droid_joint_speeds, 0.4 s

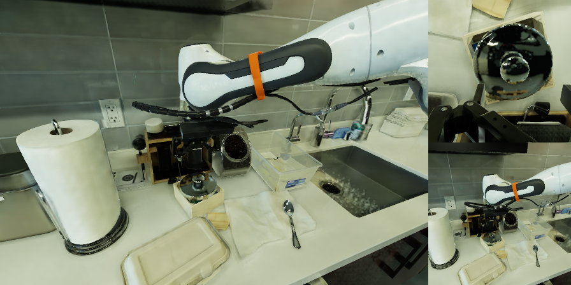R joints 0 57 28 -56 -25 109 41, 755 205 155, 0 0 -100, 29 96 0, 87. Camera 320 457 496, 71 -53 -46, -58 -81 2

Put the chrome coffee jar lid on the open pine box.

[0.01, 0.00, -0.01, 0.03, 0.01, -0.03, 0.00, 0.00]
